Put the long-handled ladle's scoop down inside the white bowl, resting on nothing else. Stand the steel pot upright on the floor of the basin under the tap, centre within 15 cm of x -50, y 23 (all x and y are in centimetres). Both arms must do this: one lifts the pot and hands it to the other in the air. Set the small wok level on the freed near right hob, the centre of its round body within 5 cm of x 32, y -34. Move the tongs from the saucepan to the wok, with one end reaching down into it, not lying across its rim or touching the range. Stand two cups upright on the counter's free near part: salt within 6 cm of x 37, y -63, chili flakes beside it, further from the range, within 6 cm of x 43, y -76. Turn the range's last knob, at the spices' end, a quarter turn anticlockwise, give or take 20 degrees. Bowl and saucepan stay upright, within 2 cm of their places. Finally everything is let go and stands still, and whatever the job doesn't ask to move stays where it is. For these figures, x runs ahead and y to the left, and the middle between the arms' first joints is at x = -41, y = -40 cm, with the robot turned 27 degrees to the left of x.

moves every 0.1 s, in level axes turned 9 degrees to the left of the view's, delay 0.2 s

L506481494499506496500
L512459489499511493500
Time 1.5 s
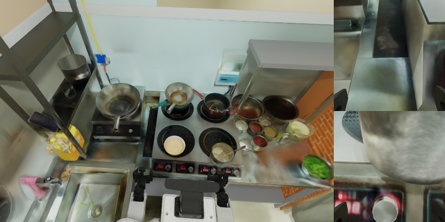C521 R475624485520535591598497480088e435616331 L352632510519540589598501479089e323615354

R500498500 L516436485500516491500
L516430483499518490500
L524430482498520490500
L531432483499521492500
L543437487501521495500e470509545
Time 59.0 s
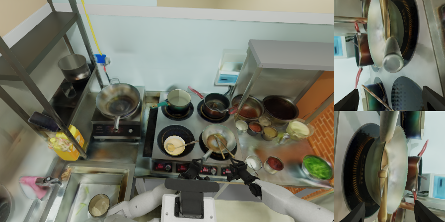C521 R491588483475537590500407538052e545505356 L441584487569539561477592467065e311617434

hold
hold
hold
hold
hold
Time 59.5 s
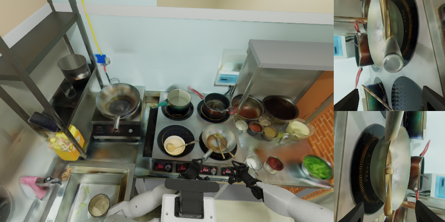C521 R491589480475539589500408540053e544500356 L441584487569539561477592467065e311617434

hold
hold
hold
hold
hold
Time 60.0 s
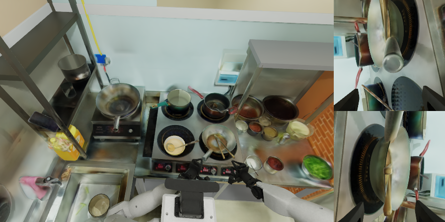C521 R491589480475539589500408540053e544500356 L441584487569539561477592467065e311617434

hold
hold
hold
hold
hold
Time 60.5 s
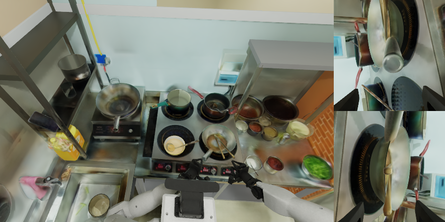C521 R491589480475539589500408540053e544500356 L441584487569539561477592467065e311617434

done
